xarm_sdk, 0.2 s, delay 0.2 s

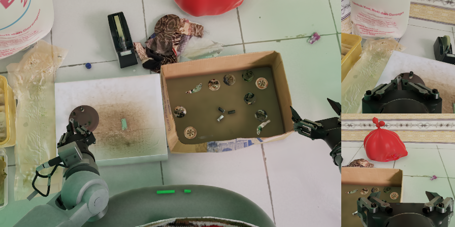R 419 -329 225, 78 22 -59, 24 -97 -4, 97. L 377 282 150, 69 30 -67, 43 -90 4, 8. Camera 114 15 1253, 26 1 -97, 2 -100 0
right.set_servo_cartesian([419.0, -328.9, 225.4, -176.5, -53.7, 11.4])
right.set_gripper_position(850)
left.set_servo_cartesian([377.2, 282.0, 150.3, 176.7, -48.2, 27.7])
left.set_gripper_position(68)

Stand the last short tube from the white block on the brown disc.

left.set_servo_cartesian([373.5, 281.2, 144.1, 180.1, -49.3, 23.6])
left.set_gripper_position(0)
